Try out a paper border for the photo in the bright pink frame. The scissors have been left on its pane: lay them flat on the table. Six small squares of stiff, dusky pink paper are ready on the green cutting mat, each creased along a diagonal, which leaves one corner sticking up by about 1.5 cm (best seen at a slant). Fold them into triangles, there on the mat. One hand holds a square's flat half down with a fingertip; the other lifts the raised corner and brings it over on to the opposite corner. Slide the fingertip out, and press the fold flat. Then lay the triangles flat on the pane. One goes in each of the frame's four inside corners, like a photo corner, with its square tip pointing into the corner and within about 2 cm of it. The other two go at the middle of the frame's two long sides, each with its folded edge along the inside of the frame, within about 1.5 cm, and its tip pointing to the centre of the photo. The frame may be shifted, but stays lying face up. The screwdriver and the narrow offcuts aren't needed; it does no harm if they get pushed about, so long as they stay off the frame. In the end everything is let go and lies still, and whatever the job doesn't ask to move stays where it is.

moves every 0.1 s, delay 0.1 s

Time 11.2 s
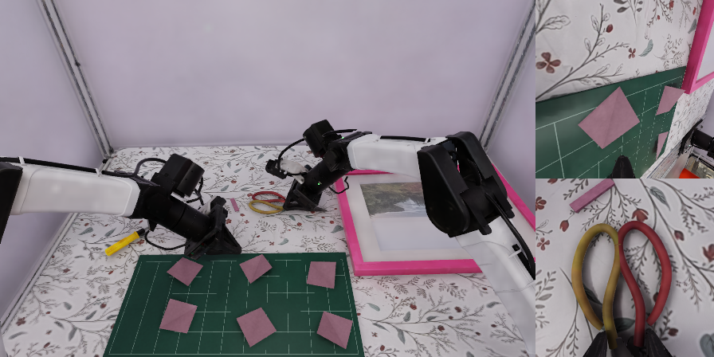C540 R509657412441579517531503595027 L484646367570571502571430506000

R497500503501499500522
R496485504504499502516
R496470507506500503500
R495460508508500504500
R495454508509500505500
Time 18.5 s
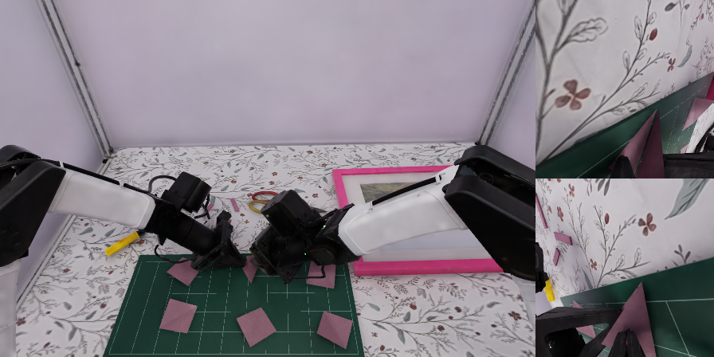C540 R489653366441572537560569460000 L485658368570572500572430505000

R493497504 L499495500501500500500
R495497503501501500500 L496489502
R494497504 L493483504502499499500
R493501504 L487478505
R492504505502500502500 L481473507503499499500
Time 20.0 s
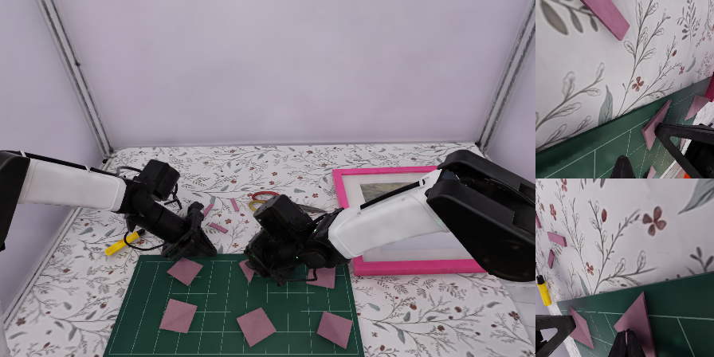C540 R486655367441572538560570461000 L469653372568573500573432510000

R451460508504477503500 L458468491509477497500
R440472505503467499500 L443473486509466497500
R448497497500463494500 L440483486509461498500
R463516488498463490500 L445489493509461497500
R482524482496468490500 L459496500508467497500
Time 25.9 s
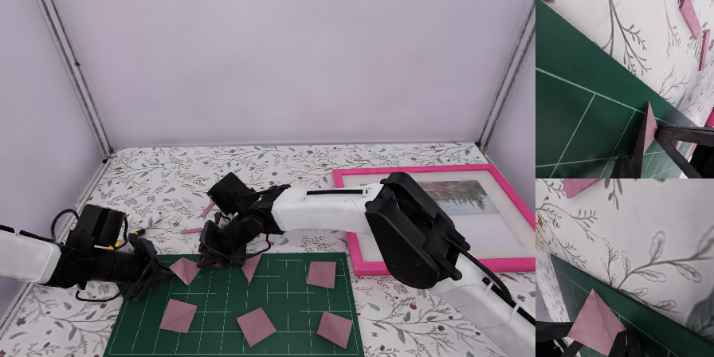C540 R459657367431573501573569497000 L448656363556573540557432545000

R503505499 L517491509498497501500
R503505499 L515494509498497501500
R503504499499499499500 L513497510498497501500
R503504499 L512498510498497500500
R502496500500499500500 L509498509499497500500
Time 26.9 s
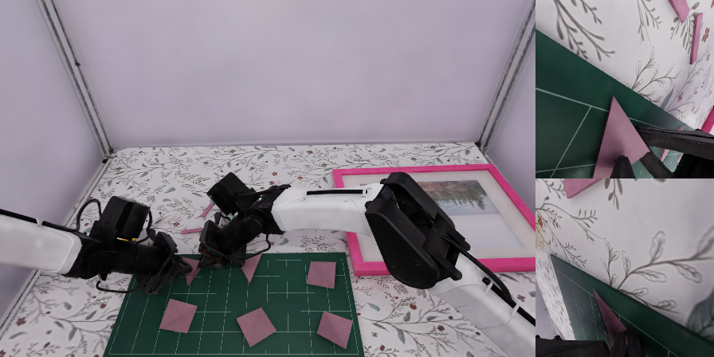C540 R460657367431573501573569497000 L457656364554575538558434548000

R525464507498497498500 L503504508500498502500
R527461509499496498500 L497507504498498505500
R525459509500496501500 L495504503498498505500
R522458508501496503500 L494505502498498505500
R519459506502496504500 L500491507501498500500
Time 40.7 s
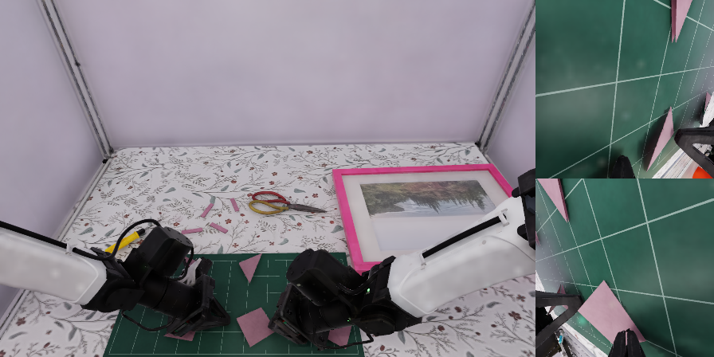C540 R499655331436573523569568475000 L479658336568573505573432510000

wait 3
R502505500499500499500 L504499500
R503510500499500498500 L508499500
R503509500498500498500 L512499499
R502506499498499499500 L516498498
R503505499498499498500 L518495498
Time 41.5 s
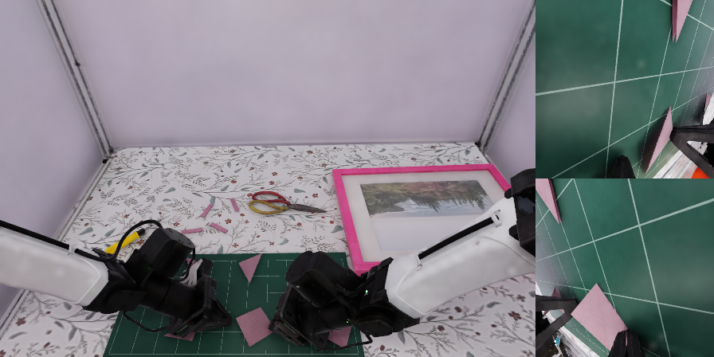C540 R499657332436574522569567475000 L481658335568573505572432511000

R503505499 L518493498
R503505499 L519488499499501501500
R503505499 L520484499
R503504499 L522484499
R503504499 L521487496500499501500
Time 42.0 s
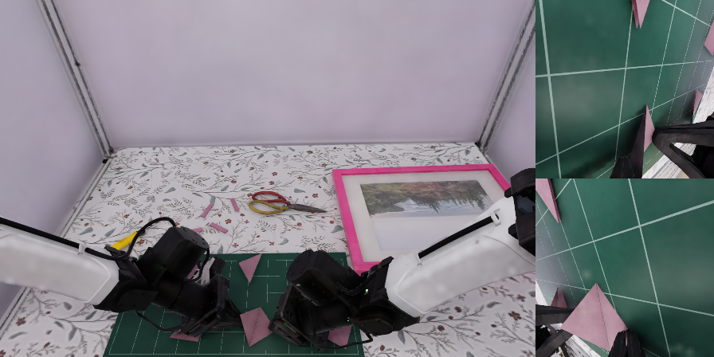C540 R499657332436574522569568475000 L487655335569573505572431510000

R503504499 L519492494
R503503499 L518494495
R503503499 L517496498
R503503499 L517498499
R502499499500500499500 L513498500
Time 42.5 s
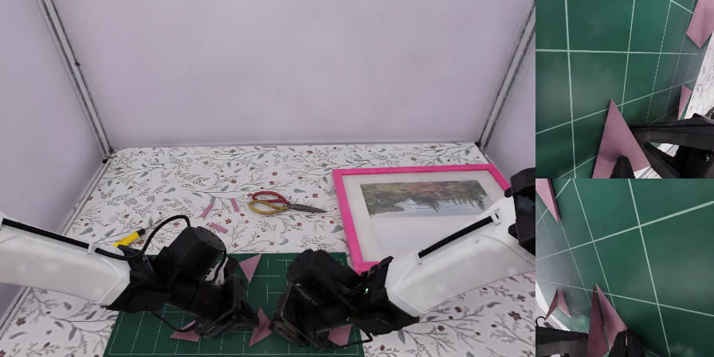C540 R499657332436574521569567475000 L494654332568573505572432510000

R501496499500500500500 L510498500
R504490499 L509496501
R507484498 L509496502
R514479496499500498500 L511500501
R520474495498500496500 L511503501
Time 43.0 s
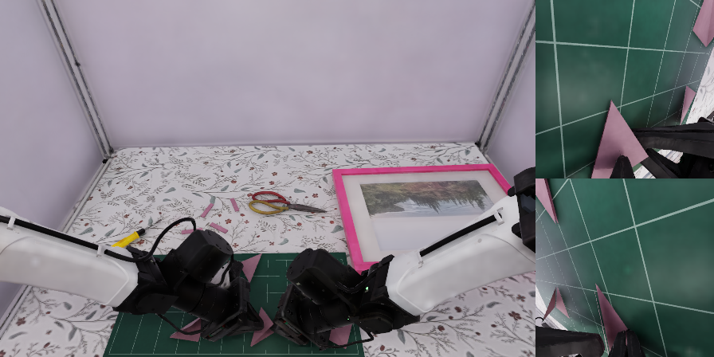C540 R500657331438576521571565474000 L495655332567574504573433511000

R521470495499500497500 L506505501502500502500
R519467496499499499500 L501505502503500504500
R516470496 L498504502502499505500
R516474496501499503500 L497505501502499506500
R514479495502499505500 L505491503503500499500
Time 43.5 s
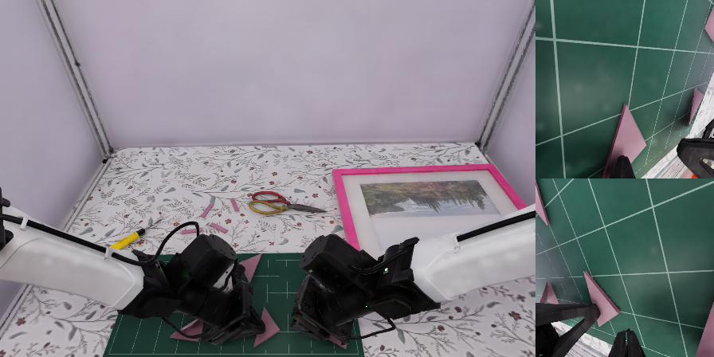C540 R509651330445582518577557471000 L496657331566575504574434511000

R513481495502499505500 L512477504503501493500
R509482497503499506500 L513469505504501491500
R505480499503499507500 L514462505505501490500
R511480507504493509500 L522459503506497490500
R518480514505486510500 L531458500505493491500
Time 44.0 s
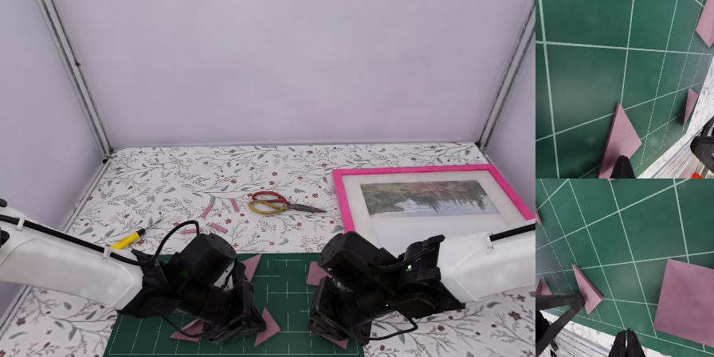C540 R516649328447583517578556471000 L497655332567574506573432510000

R529483519507478513500 L541464494504489492500
R534485517510472516500 L547469491502485494500
R528492507509470516500 L540483492501484496500
R519495500509471516500 L531498496500484500500
R506495495507475514500 L518510500499486502500
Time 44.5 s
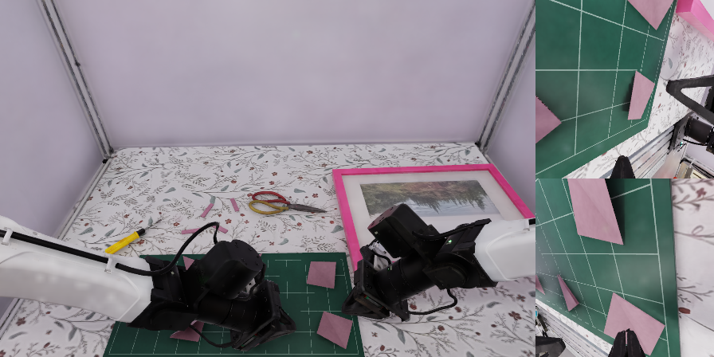C540 R533651336440580507578560483000 L510647326571569513568428515000

R500498492506480512500 L512511502499488503500
R496499494504486510500 L509505504500491501500
R495499495503490508500 L509499504501494500500
R493494499504494508500 L507495504502496499500
R491491502505495508500 L507492504502498499500
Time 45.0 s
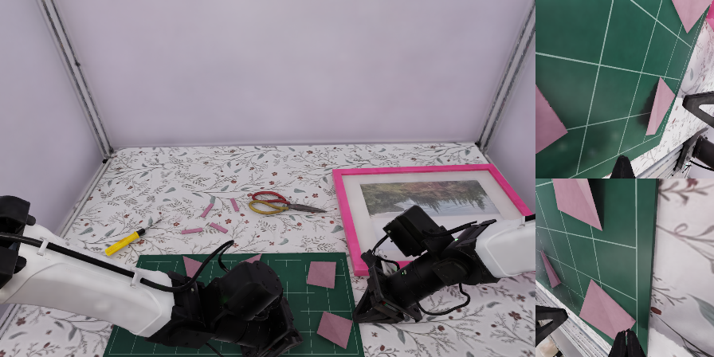C540 R537654333436576495577564496000 L512654325565573519569432524000

R491489503505497507500 L508491503502499498500
R491489504505498507500 L508491503
R491489504505498507500 L508491503
R491489504505498507500 L508491502
R492490504505498506500 L507492502
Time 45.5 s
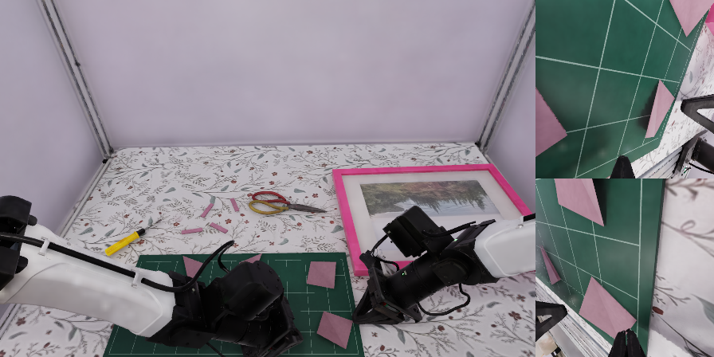C540 R537654333435575494576565498000 L513653326565573520569432524000

R494491504504499505500 L504496501
R495493503503499504500
R497495502502500503500
R499497501
hold
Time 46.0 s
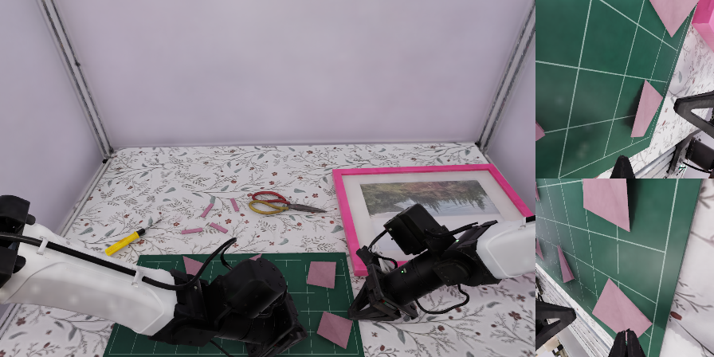C540 R535652334431572496572569501000 L514652326566572521568430524000

hold
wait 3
R500506500499500499500 L502506500
R500510500499500498500 L505512501
R500513500499499498500 L506515501
R500516500498499497500 L507514502
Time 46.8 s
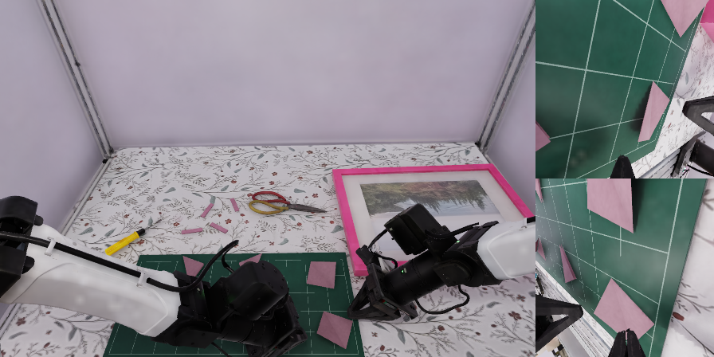C540 R534652334430572496572570502000 L514655326565573521569432524000

R500515500498499497500 L507506502501500497500
R500512500 L507500503502500496500
R499507500 L505498502501500497500
R499505501 L503498502
R499504500 L502498501
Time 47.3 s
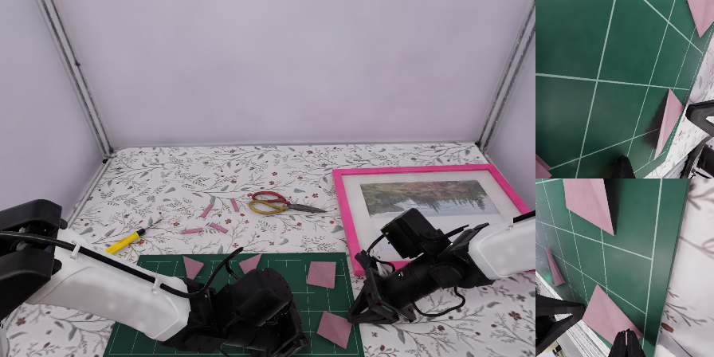C540 R535655334432573495573568500000 L515658326565573521569432524000

R500505500 L502498501
R500505500 L502498501
R500504500 L502498501
R500503500 L502498501
L502498501
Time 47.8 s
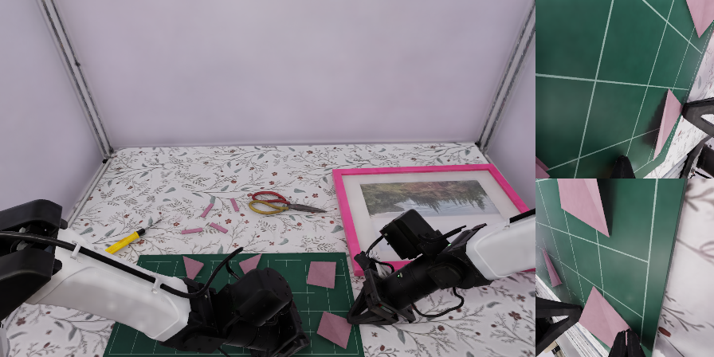C540 R535656334432573494573568500000 L515658326565573521569432524000

hold
hold
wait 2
R500503501 L503501502
R500506500500499499500 L506501503
R501505499 L511500505
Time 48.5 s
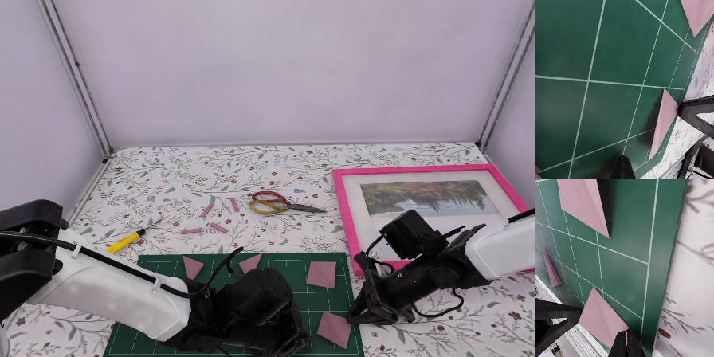C540 R535656334432573494573568501000 L516658327566572521568431524000

R502503499 L513499506
R503503498 L512497506
R503503498 L510496506
R502503498 L510494506
R502503498 L510492506
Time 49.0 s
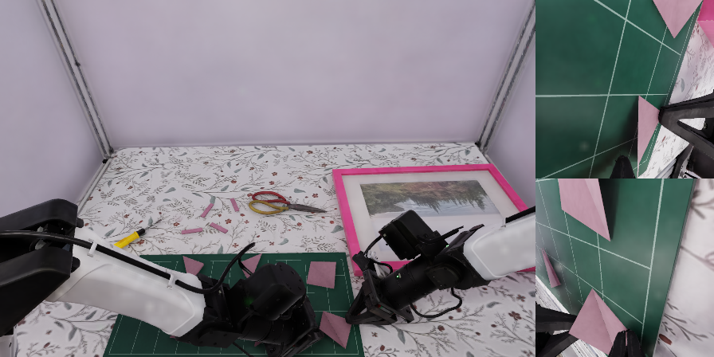C540 R534657334432573494573568502000 L522656329568570522566429523000

R502503498 L511493506499500503500
R502503498 L511495506499500504500
R502502498 L510500505499500504500
R502502498 L509503505498500505500
R502502499 L507507505498500505500
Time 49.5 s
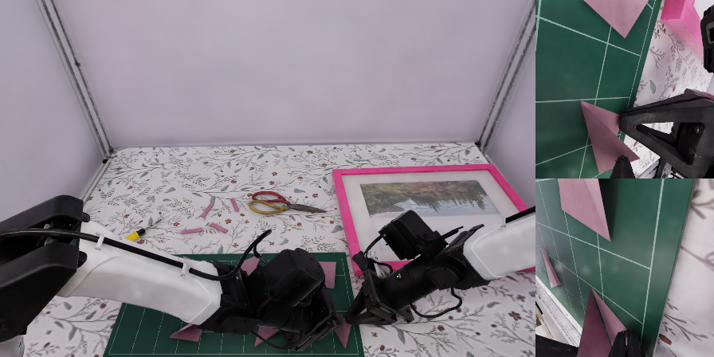C540 R534657334432573494573568502000 L530651331569569522565427523000

R502502499 L506508505498500505500
R502500499 L502508504499500504500
R501499499499500500500 L499507502499500503500
R504493501500501501500 L497507502
R507487503501502501500 L498507502
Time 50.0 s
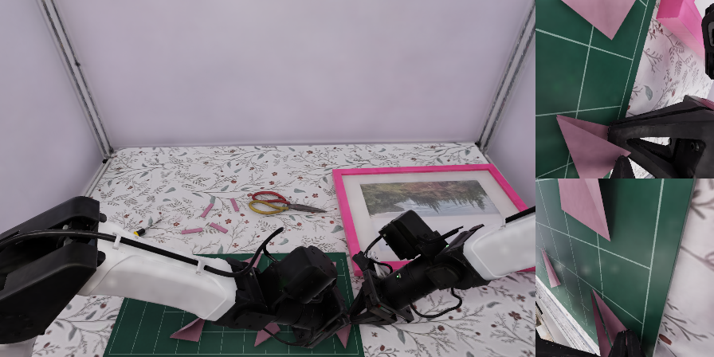C540 R534657334432573494573568502000 L533653332568570522566429523000

R513482505501502502500 L500510503
R518477507502502503500 L501513504500500501500
R519474509504502505500 L497514502499500503500
R518474507504500505500 L493513501499500505500
R516477504503498506500 L492509500499500505500
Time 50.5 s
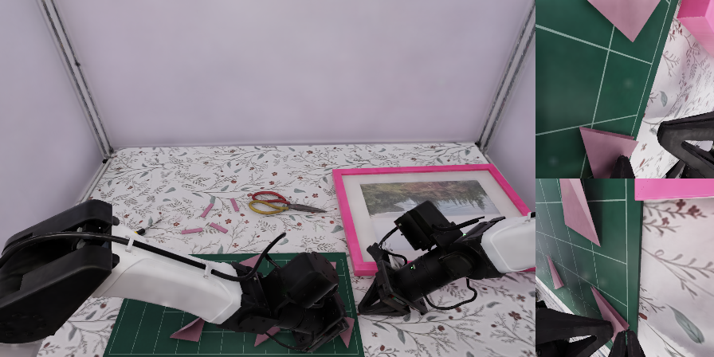C540 R541653338433574499574567499000 L533657332566572521568430524000

R515482502501497505500 L491507500498500505500
R512483503501496505500 L498490502500500499500
R509483504502496505500 L505473505502500494500
R505480505503496506500 L506466505503500492500
R503478507504496507500 L507458505503500491500
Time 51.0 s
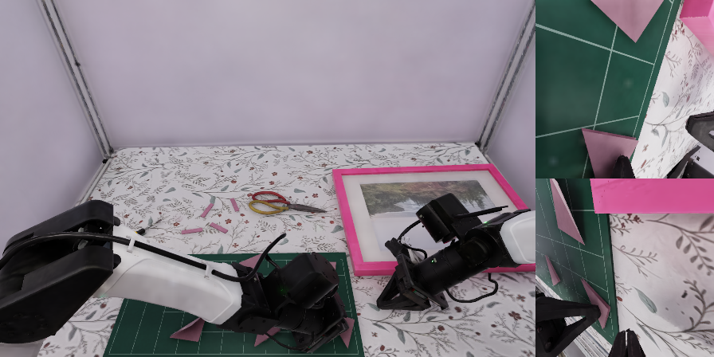C540 R549651339433575498575567496000 L533657332566572521568430524000

R494474517505494507500 L501458514503498491500
R486471527506493507500 L495458523503496492500
R475471547507490507500 L484462540502492494500
R469475559506488506500 L473468554502488496500
R470484558504488505500 L467478553501488499500
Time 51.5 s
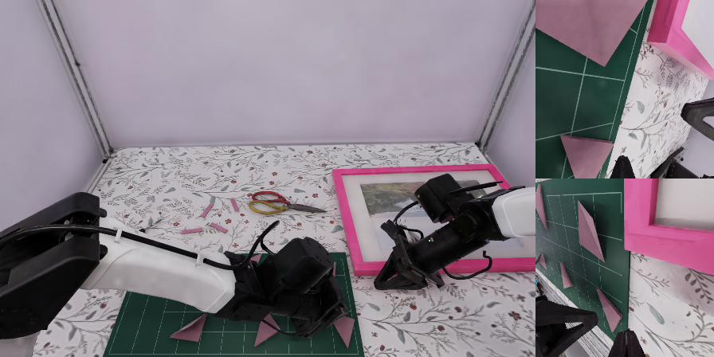C540 R547646348433574497574568503000 L532651339569568526563427525000

R474491552503488505500 L465487546500489501500
R481498535501490505500 L469497531498492503500
R485502526499492504500 L471505520497494505500
R489503515498494504500 L475510511497496506500
R490502511498495505500 L478513506497498506500
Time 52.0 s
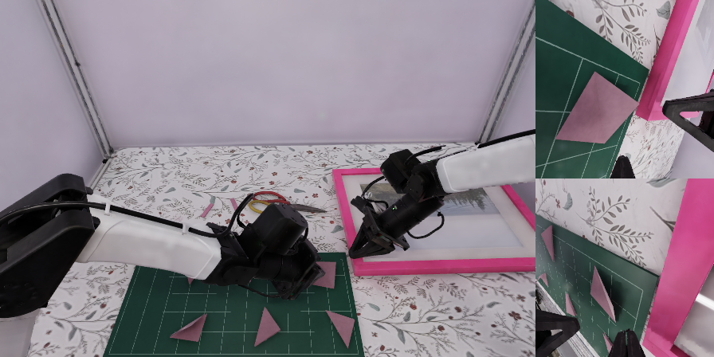C540 R540650366434575490574567511000 L524649356565568535559426534000

R492498507498496505500 L481514502497499506500
R493495505499497505500 L483515499497499506500
R493491505500498506500 L485514498497500506500
R493488505501499506500 L486513497497500505500
R493487505501500506500 L486513497497500505500
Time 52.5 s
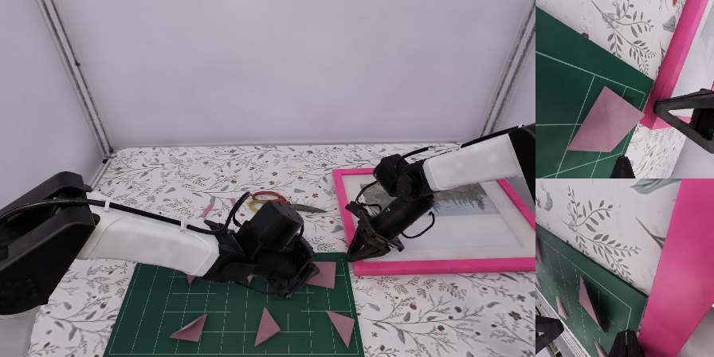C540 R539654367436575485574566511000 L522650358564569535559427535000

R494487505501500506500 L486513497497500505500
R494487505501500506500 L486513498497500505500
R493487505501500506500 L486513497497500505500
R494488505501500505500 L488511498498500505500
R495490505502500504500 L492506498498500503500
R497493503 L498500498
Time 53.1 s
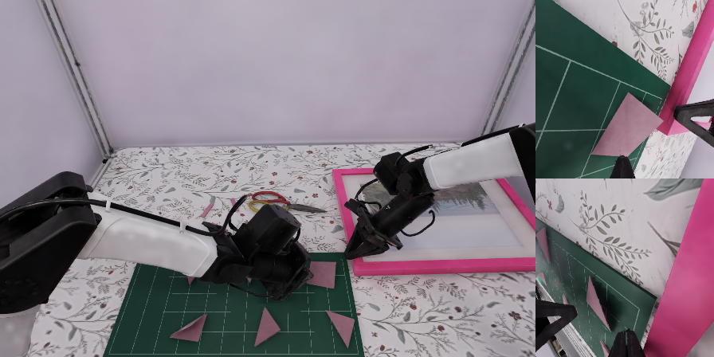C540 R538652367433573485572569511000 L519653357560572534562431537000

R499496501 L500498499
R499497501 L501497500
R500497502 L501496500
R500498502 L501496500
R500498501 L501496501
R500498501 L501496500
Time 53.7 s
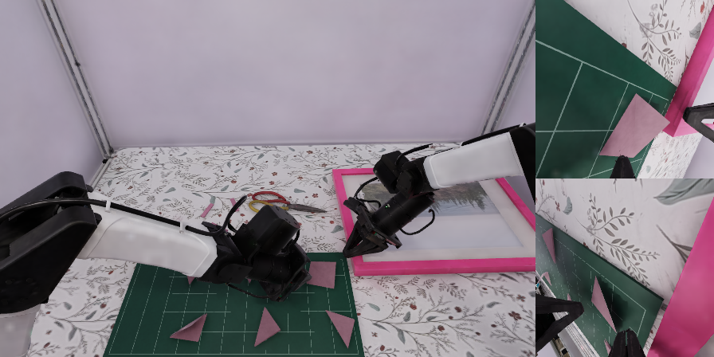C540 R538651368432572485571570511000 L518654357559573534562432538000

L501496501
L501496501
L501496501
R501501499 L501496500
R501502499 L501497500
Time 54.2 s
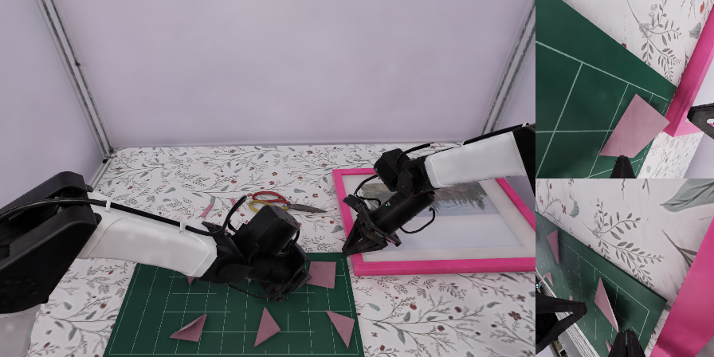C540 R537650368431571486570570513000 L518654357559573534563432538000

R501502498 L501497500
R499506497498499499500 L502500501
R496510496 L503505500
R495513495497498499500 L503508501
R495516496497498498500 L503511501
R496517496497498498500 L503511501
R496518495497498498500 L503513500
R497515496497499498500 L502514500
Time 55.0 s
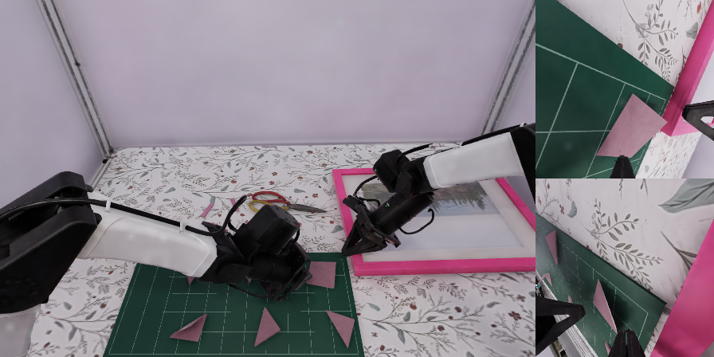C540 R537651368431571486570570512000 L519654357560572534562431537000

R497513496498499498500 L502514499
R498513496497499498500 L501514499
R498513496497499498500 L501515499
R498514495497499498500 L501515499
R498512496497499498500 L502514499
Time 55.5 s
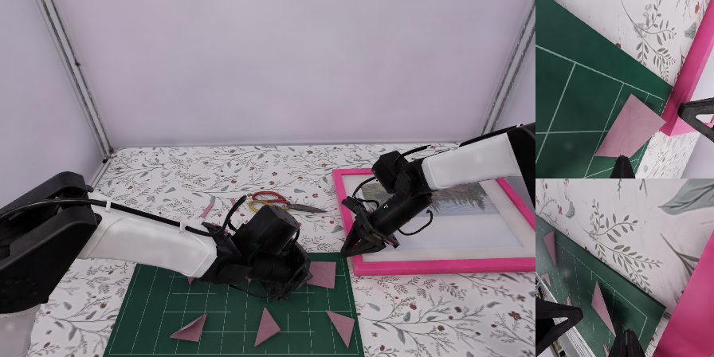C540 R537652368432571485570570512000 L519654357560572534562430537000

R499507497 L501514499
R500503499 L500512499
L500507498
hold
L502498500
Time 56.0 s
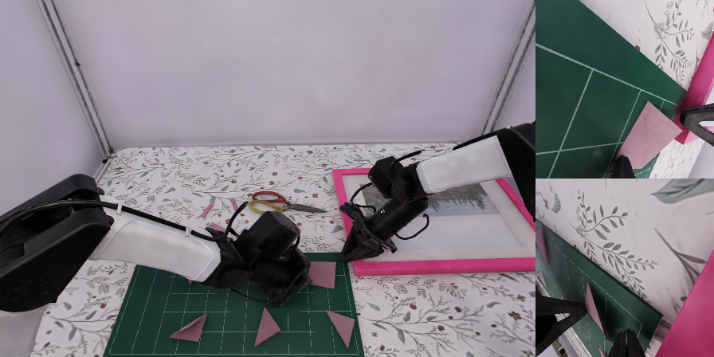C540 R536655367432572483571570511000 L519658357560573534562431538000

hold
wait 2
R497502499 L500504499499500502500
R494505497499499500500 L499509498
R490505495 L498509499
R487506493 L498507499499500502500
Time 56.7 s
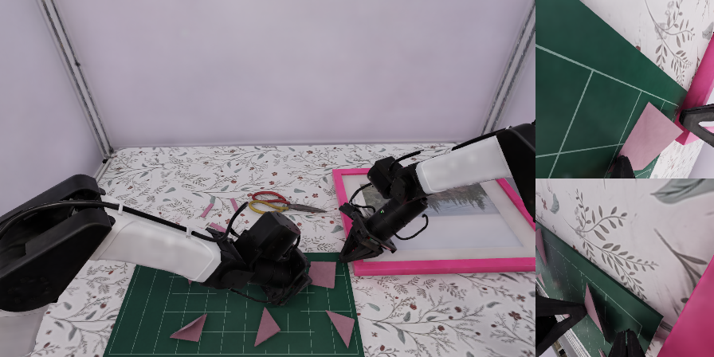C540 R536655367433572483571569511000 L519658357560573534562431538000

R486501494499498500500 L498506499
R487497494498498501500 L498506499
R487493493497498501500 L498505499
R486488494496497501500 L498505499
R483485492496497500500 L498504499
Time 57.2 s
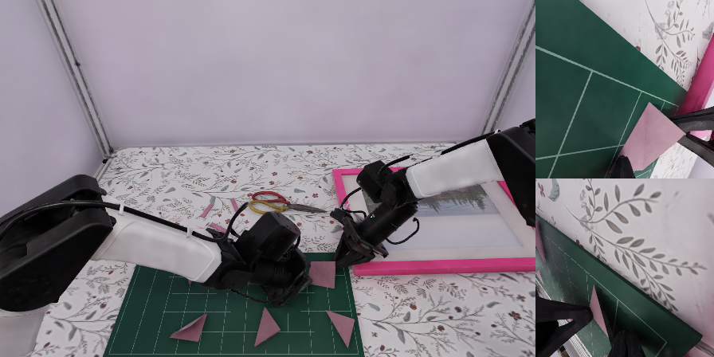C540 R531656364434572480571569512000 L519658358560573534562431538000

R481485490496497500500 L498504499
R482489487495498500500 L498503499
R484493487495498500500 L498503499
R485495490497499500500 L498503499
R486496492498500499500 L499502499
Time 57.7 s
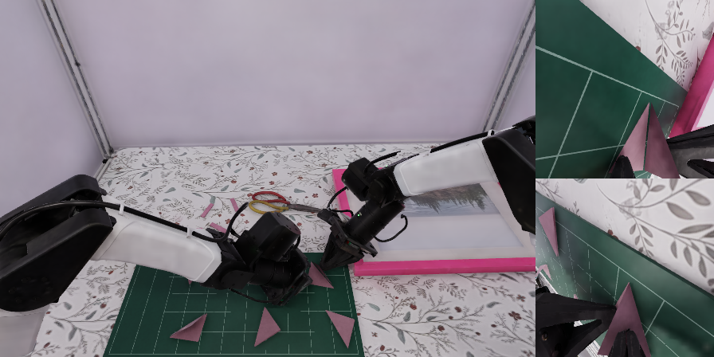C540 R525653360436572475572569513000 L519658358560573534562431538000

R489497495 L500497500500500501500
R492497499 L500492500500500499500
R494498502 L497485499
R495499503 L495479497500500500500
R493503502501499501500 L489474493498500503500
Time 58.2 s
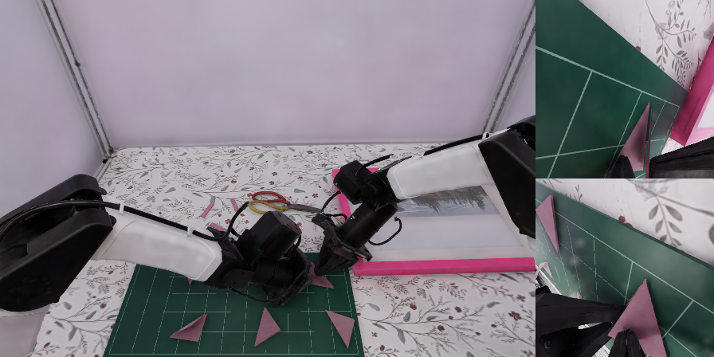C540 R522653358437573473573568511000 L519658358559573534563432538000

R493507501 L482469489497501505500
R498511503502499497500 L479466487497500506500
R504512506505500494500 L480462487498500504500
R505509507505500493500 L483462488
R505506507505500494500 L483464490
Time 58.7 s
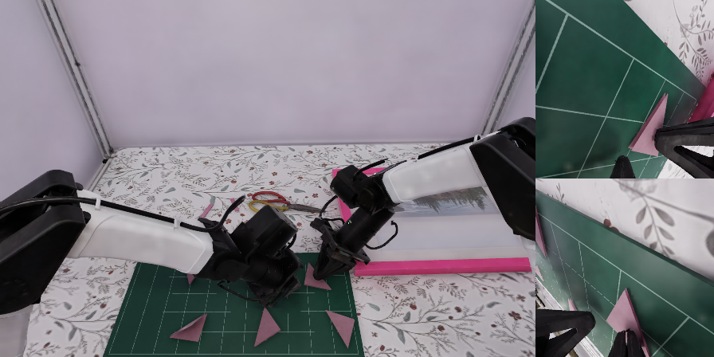C540 R522656357439574473575566512000 L512655353551581529570442542000

R497491506504499501500 L484469491502500497500
R491477504503499508500 L483475491502500497500
R490470505505499509500 L487477492502501496500
R490464506507499510500 L489477493502501495500
R482460504509501508500 L485472498504506497500
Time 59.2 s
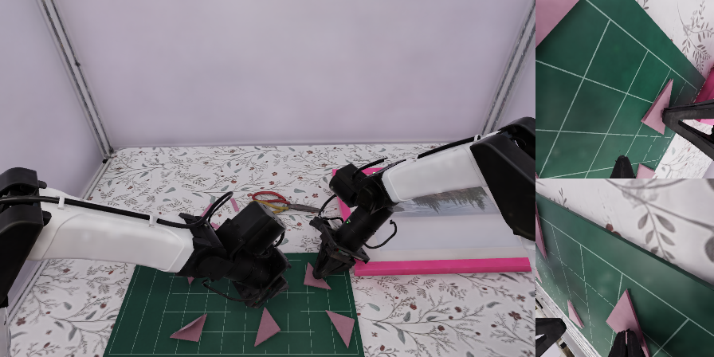C540 R521655358439575474575565513000 L506652349549583527571444543000

R474459502510503505500 L481467503506512499500
R456462495511510501500 L464463508509524502500
R443466492512516497500 L449462511510534506500
R432470489512524496500 L436469504510544507500
R427473490511530498500 L432476494508551507500
